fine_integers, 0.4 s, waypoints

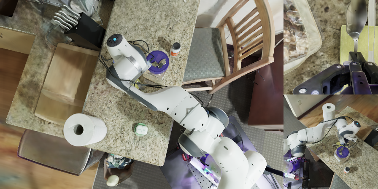R 671 167 54, -27 -5 -96, -18 98 0, 5. Camera 407 273 1166, 14 -8 -99, -53 -85 0
67059,16730,5355,2646,-28523,399,478

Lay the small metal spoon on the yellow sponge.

66736,16612,4104,2586,-28462,377,0
